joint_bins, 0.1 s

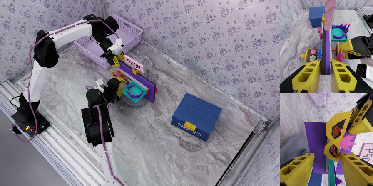R joints 59 130 64 63 57 -90, 384 59 110, 100 3 -3, 3 3 100, 59. L joints -9 129 122 -75 50 77, 441 116 174, 0 -77 -64, -100 -1 2, 18. Camera -68 -481 1057, 42 38 -82, 67 -74 -1

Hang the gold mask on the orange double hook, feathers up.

130 125 124 127 129 129 163 128 128 128 128 128 128 49
